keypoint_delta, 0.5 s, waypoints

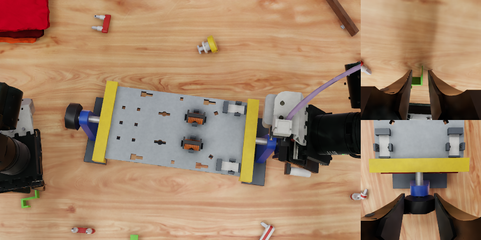R 160 639 120, -70 71 10, 13 -1 99, 44. L -279 741 61, -1 100 0, 99 1 16, 24. Camera 755, 0 97 24, 100 0 0

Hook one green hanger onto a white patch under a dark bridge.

R500500500506499544494501456 L501500500477499497524500503
